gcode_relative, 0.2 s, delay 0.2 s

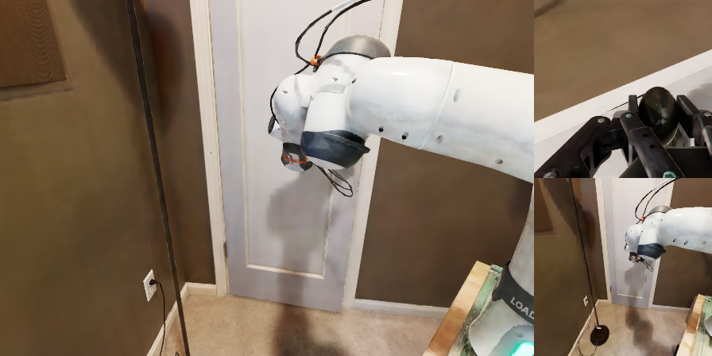R 584 -444 890, -36 -85 -39, 39 24 -89, 36. Camera 56 484 1231, 66 -63 -40, -69 -73 0

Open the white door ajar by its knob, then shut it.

G91 G1 X-10.5 Y26.0 Z-0.2 A1.8 B-3.5 C-3.2 S0.0
